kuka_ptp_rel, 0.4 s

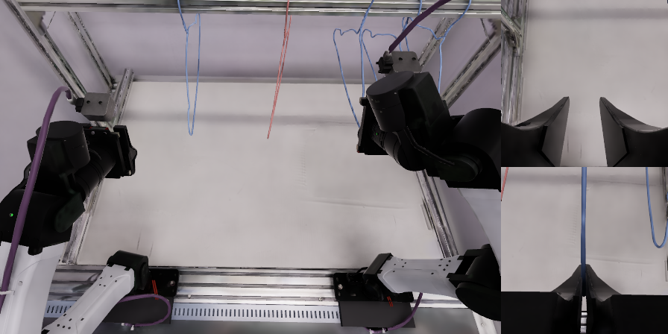R joints 46 73 110 -83 36 30, 227 -195 396, 81 2 -58, 2 -100 0, 4. L joints -11 43 69 -54 -7 -4, 220 288 325, 88 -3 -48, -4 -100 -1, 35. Camera -115 14 853, 49 1 -87, 2 -100 0

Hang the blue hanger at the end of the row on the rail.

R: PTP_REL {A1 -3.73, A2 0.77, A3 -2.42, A4 3.48, A5 -2.79, A6 -1.33}
R: GRIP(0.0)
L: GRIP(36.3)
